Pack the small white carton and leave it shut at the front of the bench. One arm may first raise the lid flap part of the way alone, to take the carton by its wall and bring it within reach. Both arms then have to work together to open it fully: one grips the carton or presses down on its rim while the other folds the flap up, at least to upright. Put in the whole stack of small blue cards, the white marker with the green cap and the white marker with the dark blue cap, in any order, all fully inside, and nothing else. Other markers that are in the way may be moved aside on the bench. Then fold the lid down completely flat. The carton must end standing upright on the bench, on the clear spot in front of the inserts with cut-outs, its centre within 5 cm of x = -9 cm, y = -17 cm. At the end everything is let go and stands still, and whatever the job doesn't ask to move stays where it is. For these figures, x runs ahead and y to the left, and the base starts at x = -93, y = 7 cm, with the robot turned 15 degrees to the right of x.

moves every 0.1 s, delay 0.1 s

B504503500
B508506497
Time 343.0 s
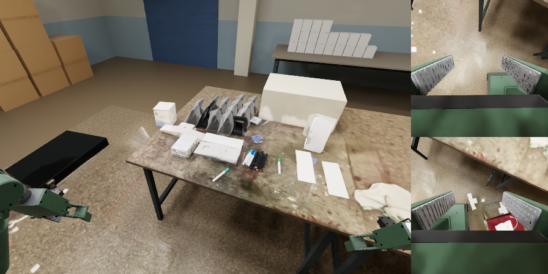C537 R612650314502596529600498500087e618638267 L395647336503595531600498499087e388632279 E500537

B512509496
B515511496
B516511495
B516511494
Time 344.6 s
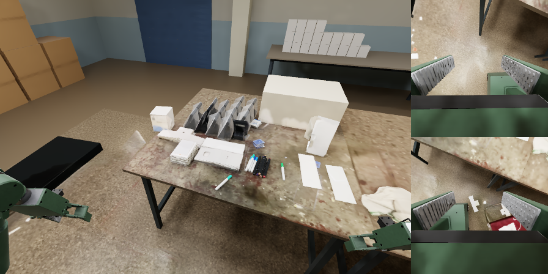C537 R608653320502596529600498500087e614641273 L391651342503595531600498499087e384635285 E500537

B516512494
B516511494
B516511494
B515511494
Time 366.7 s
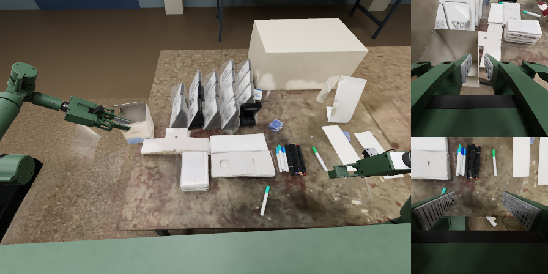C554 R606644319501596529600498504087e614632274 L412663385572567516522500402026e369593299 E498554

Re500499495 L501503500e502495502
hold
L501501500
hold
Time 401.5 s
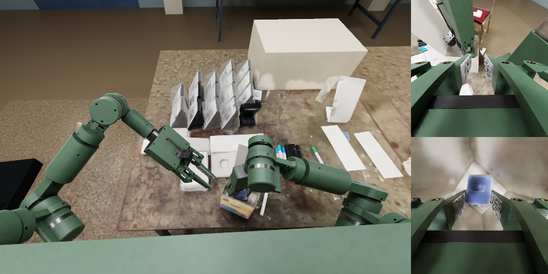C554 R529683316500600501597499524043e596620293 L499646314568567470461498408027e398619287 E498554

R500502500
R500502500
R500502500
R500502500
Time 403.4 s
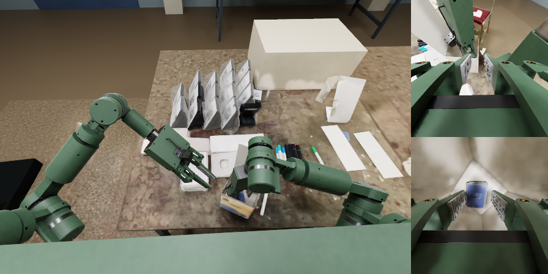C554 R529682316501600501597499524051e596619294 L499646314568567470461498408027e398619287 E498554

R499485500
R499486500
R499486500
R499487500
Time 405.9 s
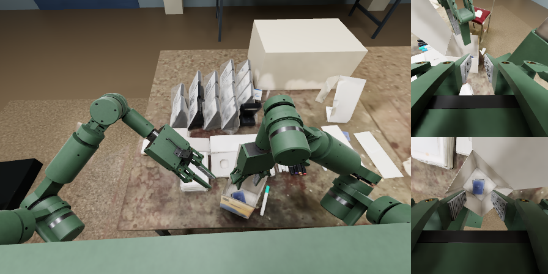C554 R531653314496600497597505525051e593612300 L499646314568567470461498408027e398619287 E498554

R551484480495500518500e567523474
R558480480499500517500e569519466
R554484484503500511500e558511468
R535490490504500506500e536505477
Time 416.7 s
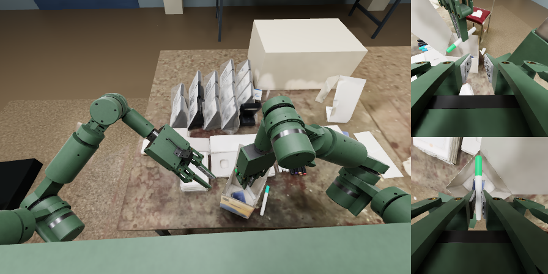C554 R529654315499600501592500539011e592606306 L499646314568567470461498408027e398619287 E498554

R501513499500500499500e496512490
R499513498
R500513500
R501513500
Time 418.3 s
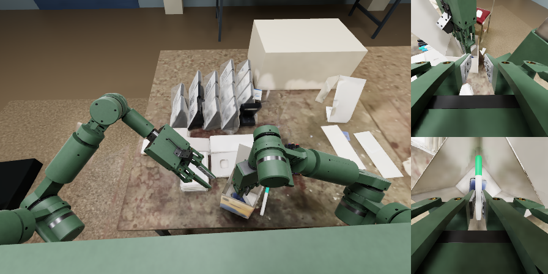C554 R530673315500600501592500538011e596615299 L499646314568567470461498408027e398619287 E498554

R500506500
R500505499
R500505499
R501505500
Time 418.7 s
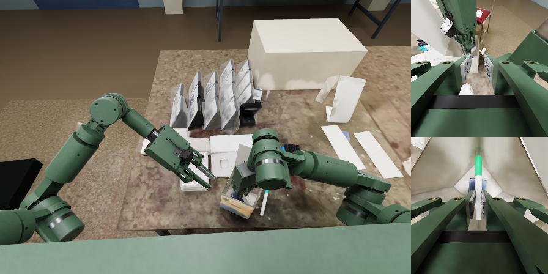C554 R530676315500600501592500538011e597616298 L499646314568567470461498408027e398619287 E498554

R501505500
R500504500
R500504500
R500503500
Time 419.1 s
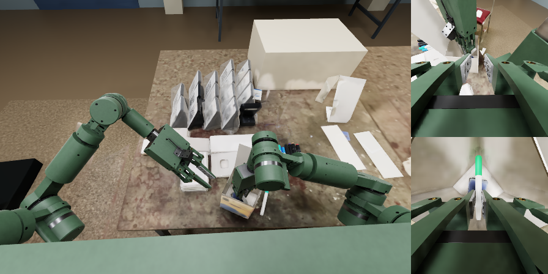C554 R530678315500600501592500538011e597616297 L499646314568567470461498408027e398619287 E498554

R500503500
R500503500
R500502499
R500502499
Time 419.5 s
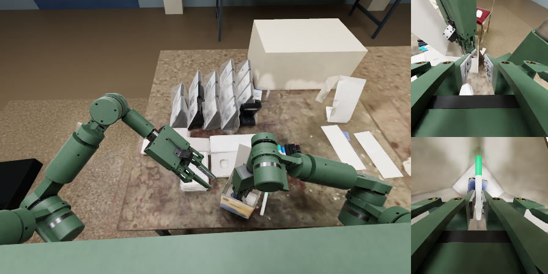C554 R530679315500600501592499538011e598617297 L499646314568567470461498408027e398619287 E498554

R500502500
R501502500
R501502500
R500502500
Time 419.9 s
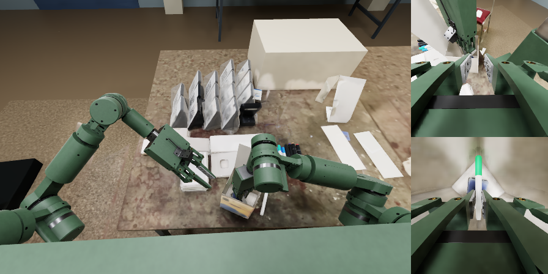C554 R530680315500600501592499538011e598617297 L499646314568567470461498408027e398619287 E498554

R500502500
R500502500
R500502500
R500502499
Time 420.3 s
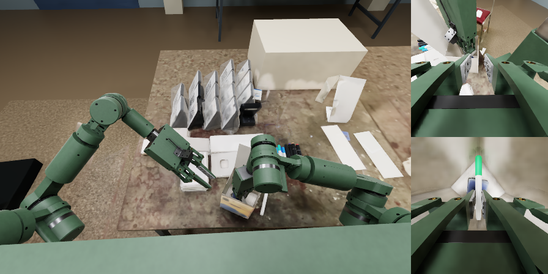C554 R530681315500600501592500538011e598617296 L499646314568567470461498408027e398619287 E498554

R500502499
hold
hold
hold
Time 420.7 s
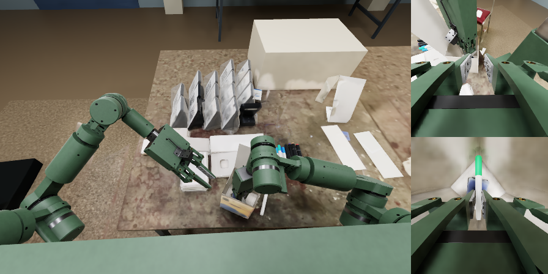C554 R530682314500600501592500538011e598617296 L499646314568567470461498408027e398619287 E498554

hold
R500500500500500500511
R500500500500500500511
R500499500500500500509
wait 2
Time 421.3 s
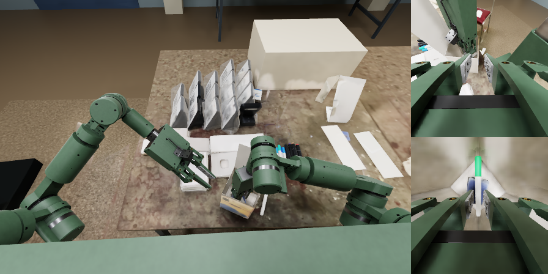C554 R530682314500600501592499538019e598617296 L499646314568567470461498408027e398619287 E498554

hold
hold
R500494500
R500488500
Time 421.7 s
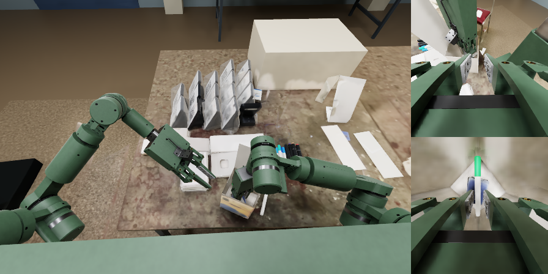C554 R530681314500600501592499538019e598617296 L499646314568567470461498408027e398619287 E498554

R499486501
R499486501
R499485500
R499485500
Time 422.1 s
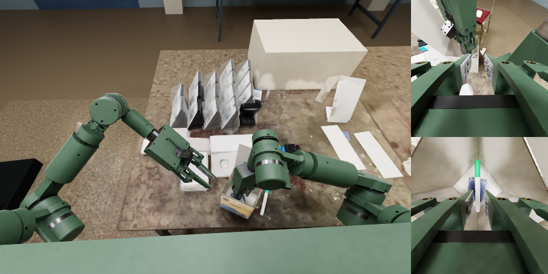C554 R530676315501600501592499538020e597616298 L499646314568567470461498408027e398619287 E498554

R499491500
R500492500
R500487500
R499485501
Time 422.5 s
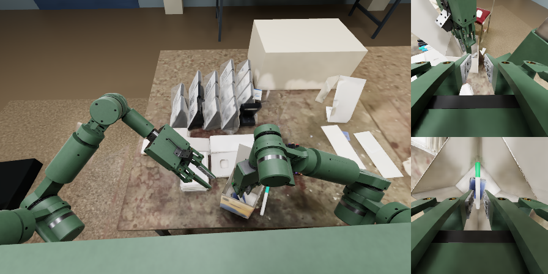C554 R530671314501600501592499539020e596614299 L499646314568567470461498408027e398619287 E498554

R499486501
R499486500
R499486500
R500491500
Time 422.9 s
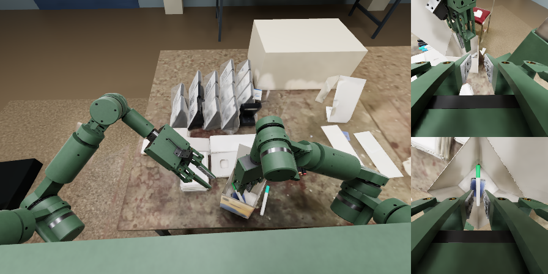C554 R530665315501600501592499538020e594612301 L499646314568567470461498408027e398619287 E498554

R500491500
R499487500
R499486501
R499486501
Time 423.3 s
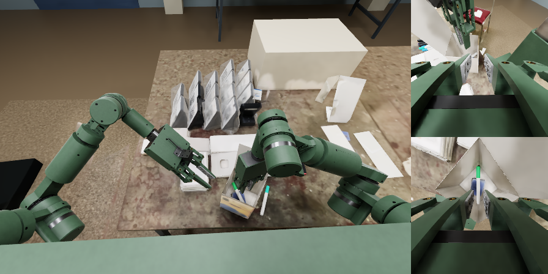C554 R530660315501600501592499538020e593610302 L499646314568567470461498408027e398619287 E498554

R499485500
R499486500e491499499
R500492500e492503497
R499497499
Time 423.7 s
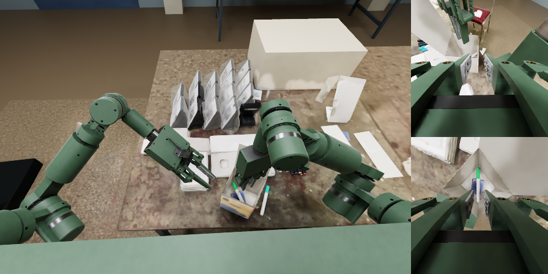C554 R530655315501600501592499538020e590609303 L499646314568567470461498408027e398619287 E498554

hold
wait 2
R505499499499501502500e507504498
R521496498497506507500e524514490
R542493497497512511500e542524480
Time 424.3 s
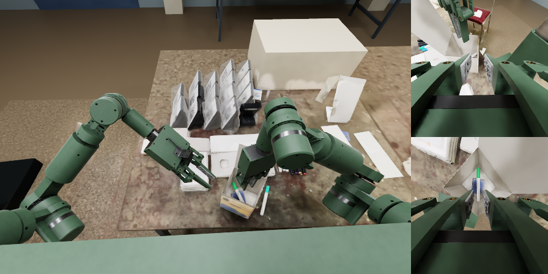C554 R532654314497600499593503536020e593611301 L499646314568567470461498408027e398619287 E498554

R559492497499517511500e553527471
R566492496501518509500e554524466
R562493496503516506500e547517468
R540495496503510503500e529509478
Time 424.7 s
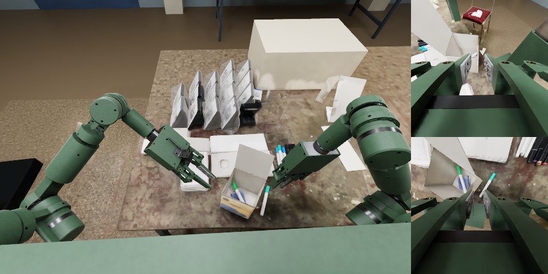C554 R557650313482598502597518514020e613621291 L499646314568567470461498408027e398619287 E498554

R515498498501504501500e510503491
R503500500
hold
hold
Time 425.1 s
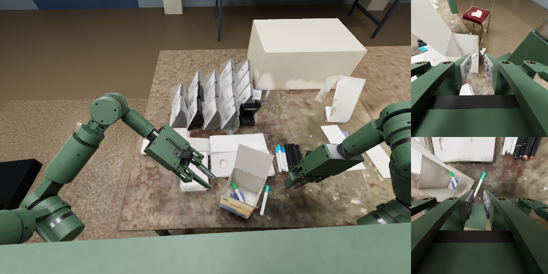C554 R564649313480598505598519508020e620624285 L499646314568567470461498408027e398619287 E498554

hold
R499506506500502500500e502500498
R499524522500506499500e507502493
R507546541501509496500e511504487
R524564554503510491500e514504484
R541571554506508487500e515504483
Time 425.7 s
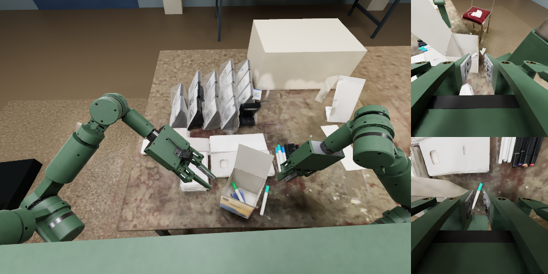C554 R566664327485598509599516498020e623625282 L499645314568567470461498408027e398619287 E498554

R548564544507504486500e513503483
R536539524505501489500e508502490
R515514506501500496500e503500496
R503502500
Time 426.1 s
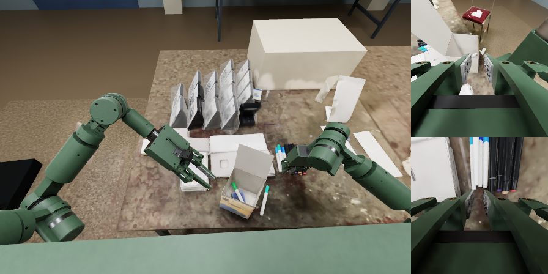C554 R580685343501598518600500494020e627626276 L499645314568567470461498408027e398619287 E498554

hold
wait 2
R500506499
R500511498
R501513497
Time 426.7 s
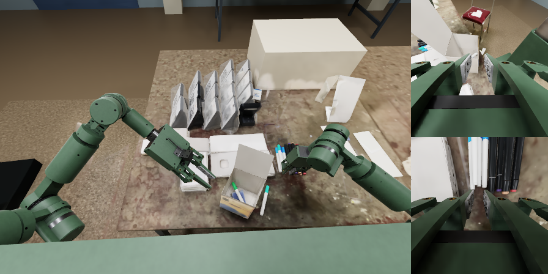C554 R581687343501598518600500494020e628626275 L499645314568567470461498408027e398619287 E498554

R501513498
R500508499
R500506502
R501507505
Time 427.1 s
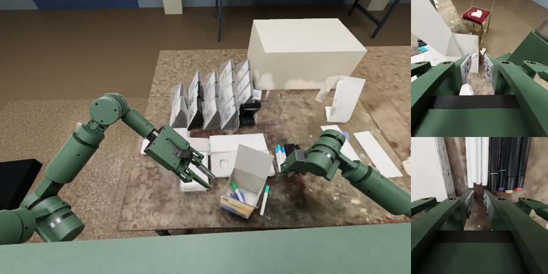C554 R581692342501598518600500493020e628627274 L499645314568567470461498408027e398619287 E498554

R501504509
R501501513
R501499514
R501499513
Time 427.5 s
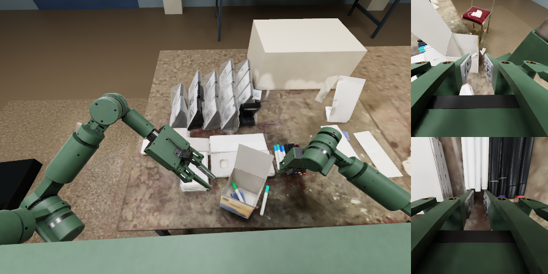C554 R582694346501598517600500494020e627626276 L499645314568567470461498408027e398619287 E498554

R501499508
R501499507
R501499509
R500499509
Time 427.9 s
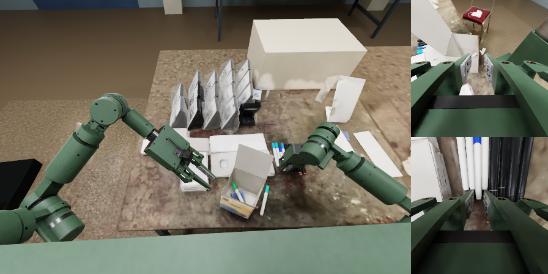C554 R582694350501598517600500494020e626625278 L499645314568567470461498408027e398619287 E498554

R500499508
R501499508
R501500507
R500500507
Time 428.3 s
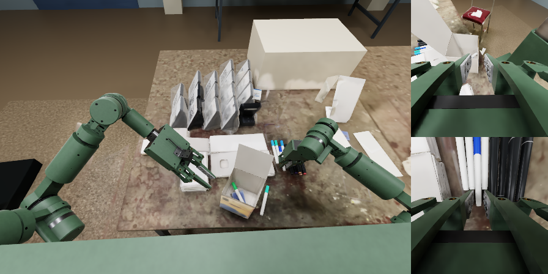C554 R582694354501598517600500494020e625624281 L499645314568567470461498408027e398619287 E498554

R500499506
R500499505
R500499505
R500499505
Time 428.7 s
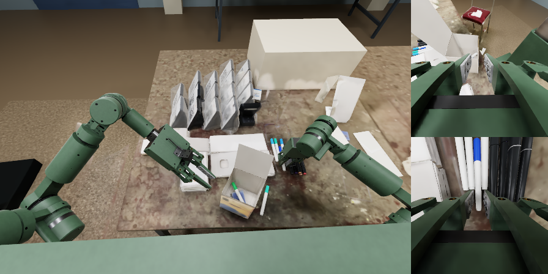C554 R582694356501598517600500493020e625624282 L499645314568567470461498408027e398619287 E498554

R500500504
R500500503
R500499503
R500499503
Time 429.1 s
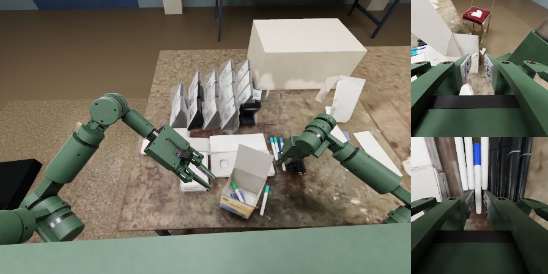C554 R583694358501598517600500493020e624623283 L499645314568567470461498408027e398619287 E498554

R500499503
R500499502
R500500502
R500500503
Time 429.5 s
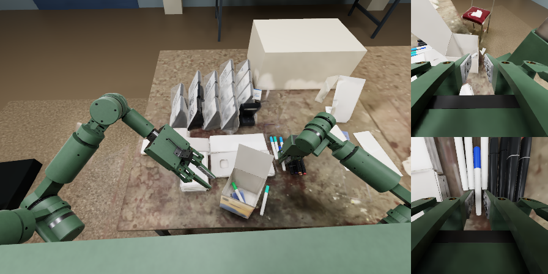C554 R583694359501598517600500493020e624623284 L499645314568567470461498408027e398619287 E498554

R500499503
R500499502
R500499502
R500499503
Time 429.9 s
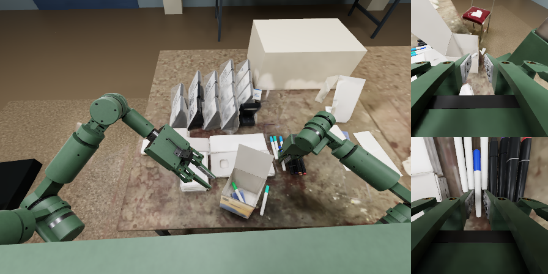C554 R583693360501598517600500493020e624622285 L499645314568567470461498408027e398619287 E498554

R500500503
R500500502
R499499502
hold
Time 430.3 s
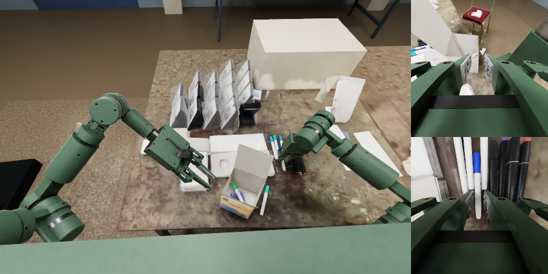C554 R583694361501598517600500493020e623622285 L499645314568567470461498408027e398619287 E498554

hold
hold
hold
R500500500500500499487
R500500500500500499487
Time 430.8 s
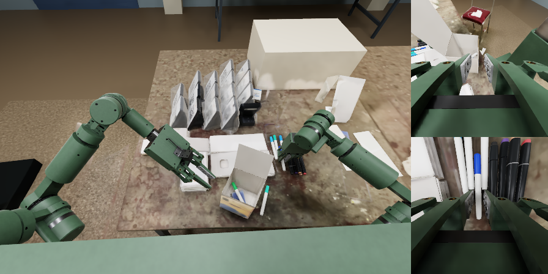C554 R583693361502598517600500494017e623622285 L499645314568567470461498408027e398619287 E498554

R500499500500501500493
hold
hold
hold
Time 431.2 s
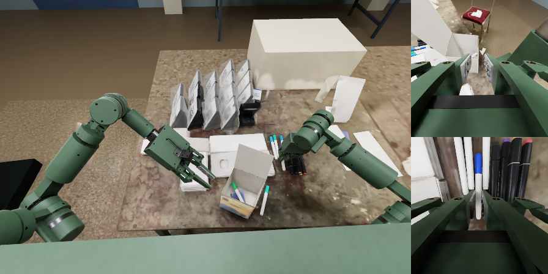C554 R583693361502598517600499493011e623622286 L499645314568567470461498408027e398619287 E498554

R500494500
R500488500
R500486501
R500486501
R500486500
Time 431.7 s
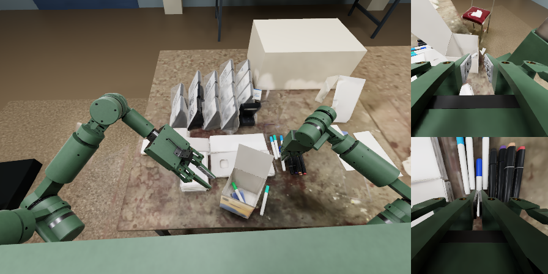C554 R582688361502598517600499493002e623621287 L499645314568567470461498408027e398619287 E498554

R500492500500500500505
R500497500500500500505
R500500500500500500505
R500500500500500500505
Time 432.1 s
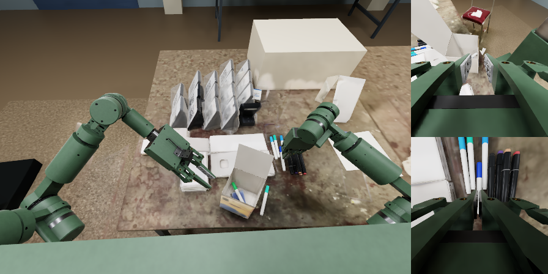C554 R582686361502598517600499493002e623620288 L499645314568567470461498408027e398619287 E498554

hold
hold
R500500500500500500518
R500500500500500500518
R500499500500500500513
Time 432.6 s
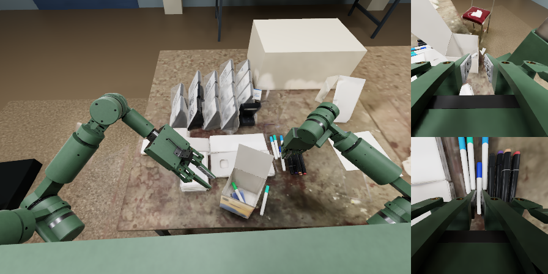C554 R582686361502598517600499493013e623620288 L499645314568567470461498408027e398619287 E498554

hold
hold
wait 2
R500503499498500500500
R501506499496500501500
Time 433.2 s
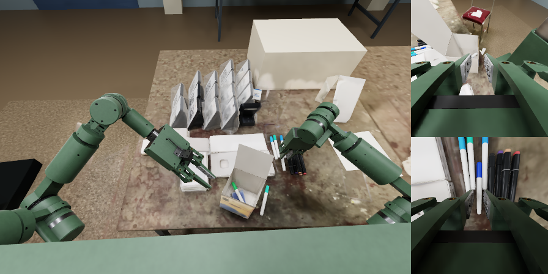C554 R583686361502599517600499493020e623620288 L499645314568567470461498408027e398619287 E498554

R501506499496500501500
R500505499497500500500
R500504499497500500500
R500502500
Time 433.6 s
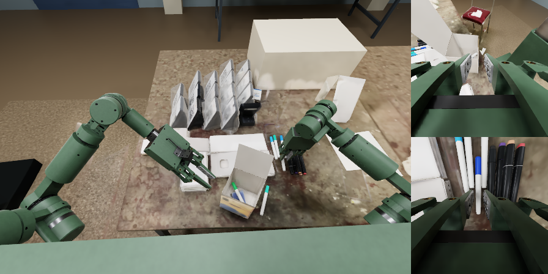C554 R583689360501599511600499493020e622619290 L499645314568567470461498408027e398619287 E498554

R500502500
R500504500499500500500
R500504500
R499502500
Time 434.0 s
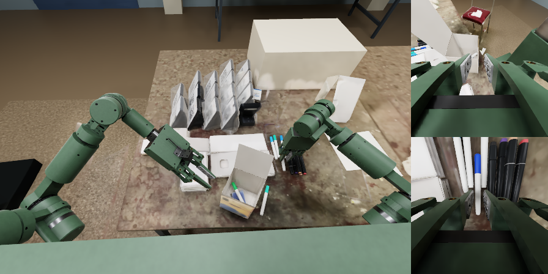C554 R583690360501600509600499493020e621619290 L499645314568567470461498408027e398619287 E498554

R500503499499500500500
R500503499
R500502500
R500502500
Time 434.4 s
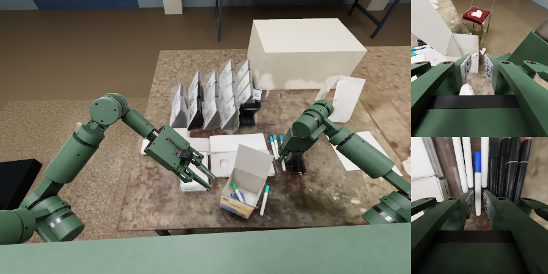C554 R583692360501600509600499493020e620619290 L499645314568567470461498408027e398619287 E498554

R500502500
R500502500
R499502500499499501500
R499502500
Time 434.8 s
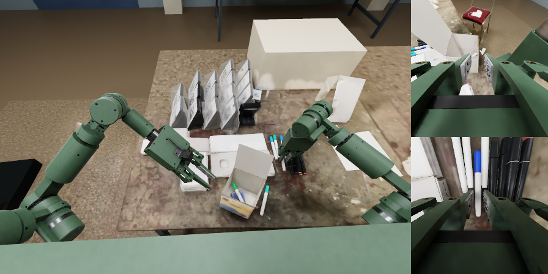C554 R583693360501600508600499493020e620619290 L499645314568567470461498408027e398619287 E498554

R500501500
R500502500
R500502500
R500502500
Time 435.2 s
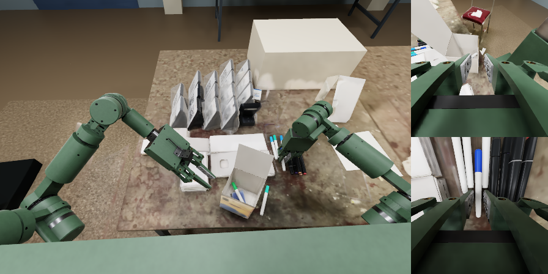C554 R583694360500600508600500493020e620619290 L499645314568567470461498408027e398619287 E498554

hold
hold
hold
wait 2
R500500500500500500487
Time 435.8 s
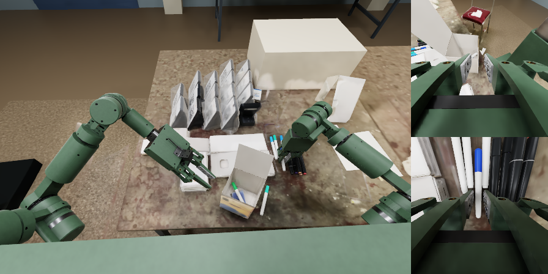C554 R583694360500600508600500493020e620619290 L499645314568567470461498408027e398619287 E498554

R500500500500500500487
R500499500500500500493
hold
hold
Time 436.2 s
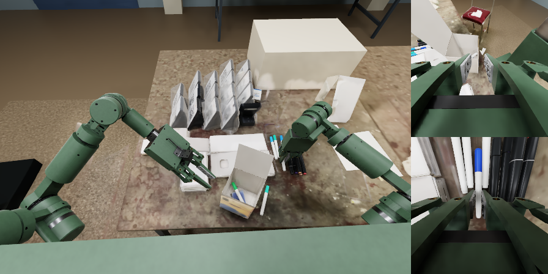C554 R583694360500600508600500493011e620619290 L499645314568567470461498408027e398619287 E498554

hold
R500494500
R500488500
R500486500
R500485500
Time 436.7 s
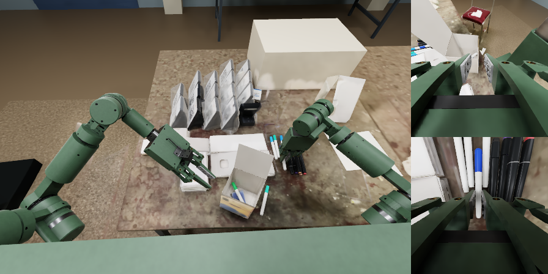C554 R583691360501600508600500494011e620619291 L499645314568567470461498408027e398619287 E498554

R500485501
R500492501
R500498501
hold
